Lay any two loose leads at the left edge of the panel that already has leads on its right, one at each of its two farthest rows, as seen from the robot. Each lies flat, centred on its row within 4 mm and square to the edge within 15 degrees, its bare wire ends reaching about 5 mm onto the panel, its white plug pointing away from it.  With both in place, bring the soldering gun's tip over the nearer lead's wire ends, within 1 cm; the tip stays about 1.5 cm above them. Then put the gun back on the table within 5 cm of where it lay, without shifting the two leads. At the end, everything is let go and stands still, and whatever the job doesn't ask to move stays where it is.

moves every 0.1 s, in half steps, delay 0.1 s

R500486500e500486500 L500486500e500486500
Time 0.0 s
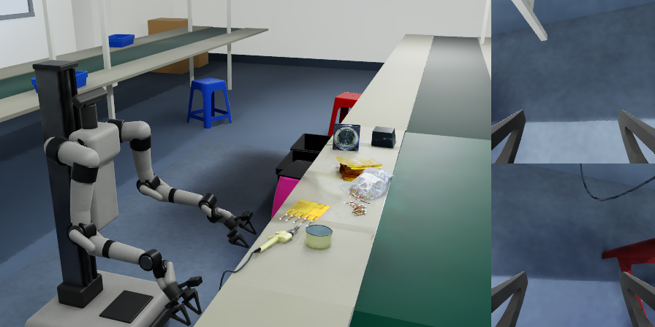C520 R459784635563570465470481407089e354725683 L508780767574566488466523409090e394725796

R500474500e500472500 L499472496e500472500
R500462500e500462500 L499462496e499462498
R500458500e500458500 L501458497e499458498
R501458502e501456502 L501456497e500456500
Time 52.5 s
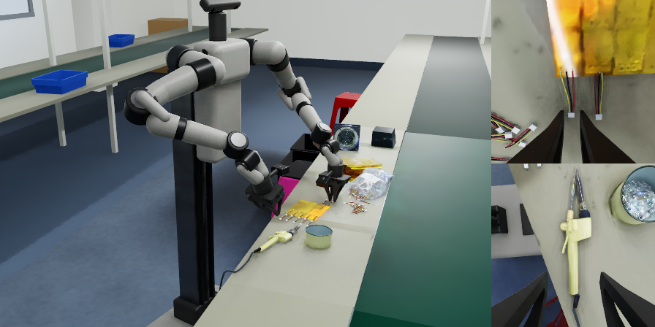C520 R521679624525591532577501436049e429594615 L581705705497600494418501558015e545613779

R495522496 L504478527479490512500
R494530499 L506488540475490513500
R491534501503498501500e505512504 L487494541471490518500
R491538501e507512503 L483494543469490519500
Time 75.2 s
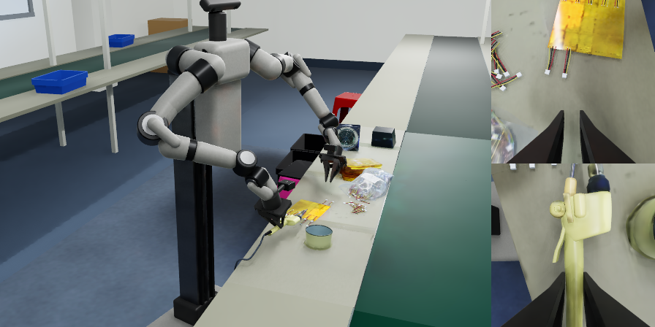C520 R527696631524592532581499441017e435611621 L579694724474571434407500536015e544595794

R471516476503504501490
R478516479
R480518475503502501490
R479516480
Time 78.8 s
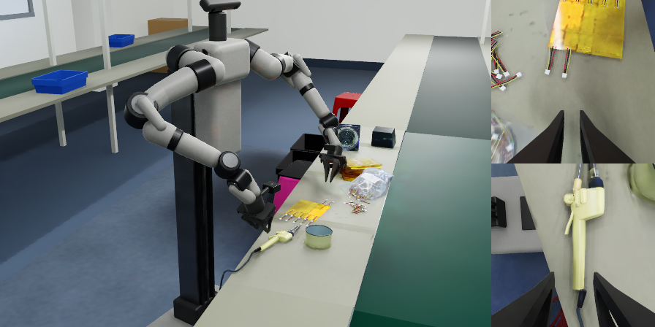C520 R515691619524591534579502439037e429597616 L579694724474571434407500536015e544595794

R503496498
R503496498
R502496499
R502496499
hold
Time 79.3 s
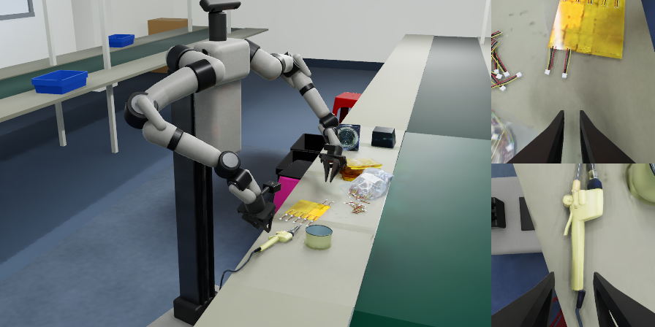C520 R516691619525591534579501439037e429596616 L579694724474571434407500536015e544595794

hold
hold
hold
hold
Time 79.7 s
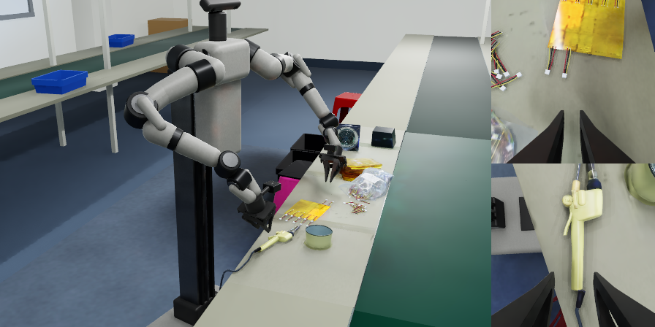C520 R516691619525591534579501439037e429596616 L579694724474571434407500536015e544595794

hold
hold
hold
hold
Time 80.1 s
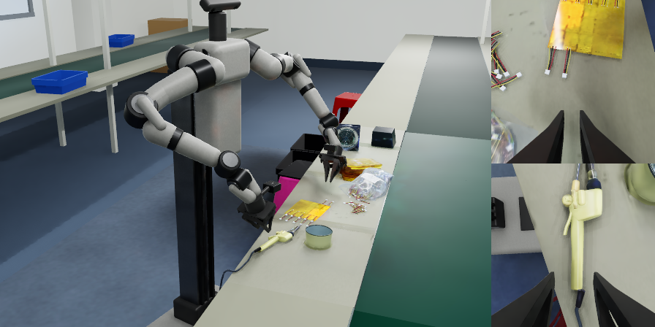C520 R516691619525591534579501439037e429596616 L579694724474571434407500536015e544595794

hold
hold
hold
hold
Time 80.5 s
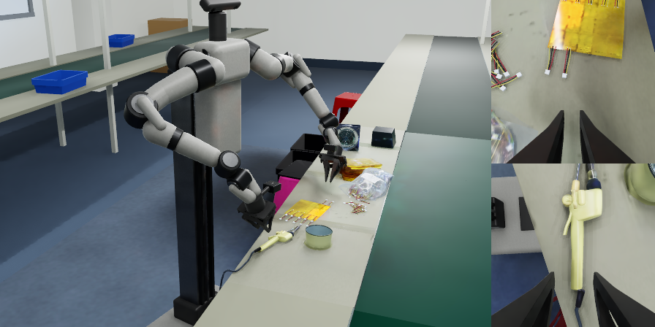C520 R516691619525591534579501439037e429596616 L579694724474571434407500536015e544595794

done
